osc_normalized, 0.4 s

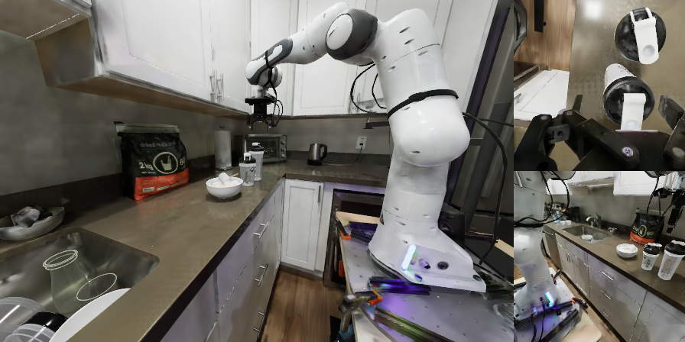R 562 -346 285, 0 0 -100, 99 17 0, 88. Camera 236 522 284, 36 -90 -23, -93 -37 1

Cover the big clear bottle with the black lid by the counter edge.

[-0.001, -0.002, 0.003, 0.000, 0.000, 0.000, -0.99]
